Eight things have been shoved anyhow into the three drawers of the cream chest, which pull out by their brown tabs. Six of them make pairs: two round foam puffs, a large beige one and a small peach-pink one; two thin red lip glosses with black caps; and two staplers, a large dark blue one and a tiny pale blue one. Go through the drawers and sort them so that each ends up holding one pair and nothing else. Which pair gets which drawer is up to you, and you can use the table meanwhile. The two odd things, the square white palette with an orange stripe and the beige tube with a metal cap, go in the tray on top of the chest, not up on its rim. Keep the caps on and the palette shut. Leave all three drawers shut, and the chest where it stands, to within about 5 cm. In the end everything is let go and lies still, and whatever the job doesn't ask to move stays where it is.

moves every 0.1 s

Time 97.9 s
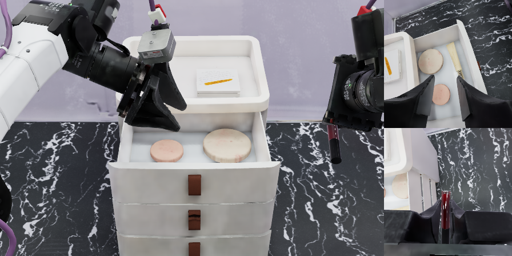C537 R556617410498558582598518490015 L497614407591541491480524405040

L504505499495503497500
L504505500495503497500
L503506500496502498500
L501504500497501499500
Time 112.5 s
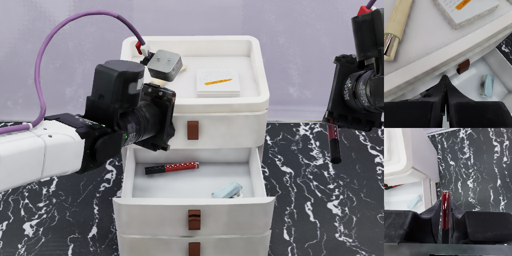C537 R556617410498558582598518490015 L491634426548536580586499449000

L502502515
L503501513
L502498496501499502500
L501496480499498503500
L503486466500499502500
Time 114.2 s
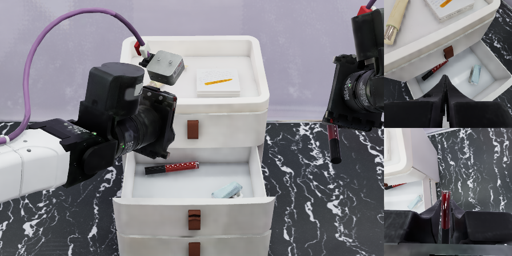C537 R556617410498558582598518490015 L491628414548535580586501448000

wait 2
L500498500
L500498500
L500498500
L500498500
L500498500
L500498500
L500498500
L500498500
L507505494496508505514
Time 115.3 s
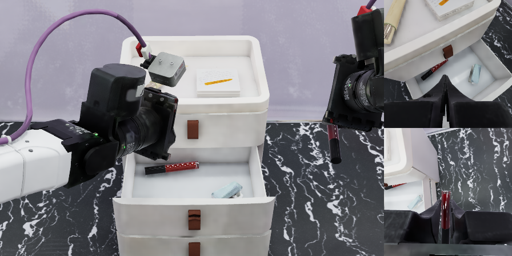C537 R556617410498558582598518490015 L491629414548536580586501448000

L515511487491515511508
L526513482487524517516
L535510480485530521507
L539508478485533522517
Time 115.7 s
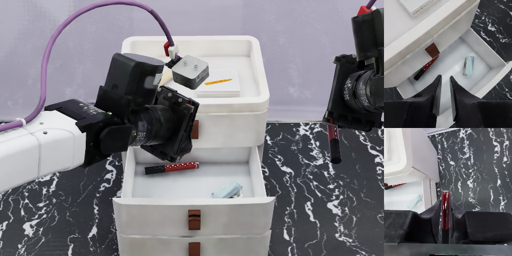C537 R556617410498558582598518490015 L499631412555550567575506434018

L536511475484534523511
L533513474483533523518
L531513475483533523512
L532510485488527518514
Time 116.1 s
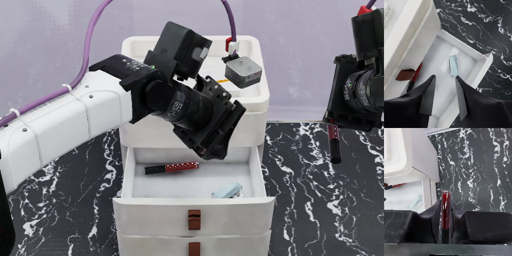C537 R556617410498558582598518490015 L513632410560567543551509415037

L532508493493521513507
L517508492495514508505
L505506491496509506500
L495502489496506504500
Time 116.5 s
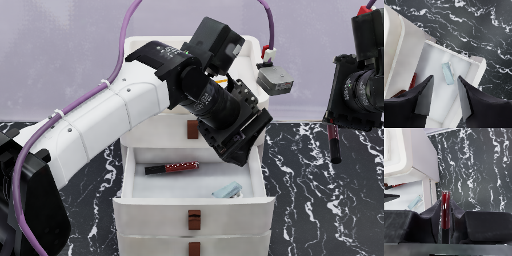C537 R556617410498558582598518490015 L520635410559574533540509409043

L496495493498504501500
L499494496499503500500
L500495497499503499500
L500495498
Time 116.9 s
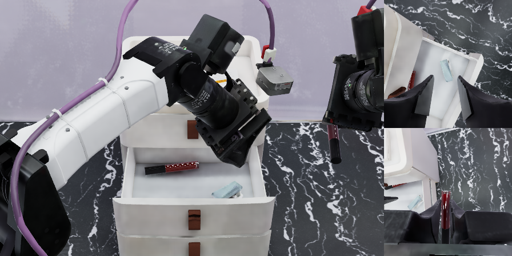C537 R556617410498558582598518490015 L519634409559574531538508408043

hold
hold
hold
hold
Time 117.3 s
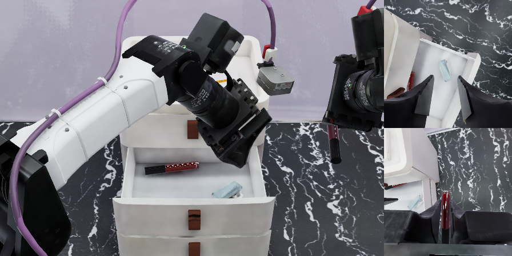C537 R556617410498558582598518490015 L520633408560574529536508407043

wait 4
L499512505499501502500
L497523508497502504500
L497535511495503505500
L495541512494503506500
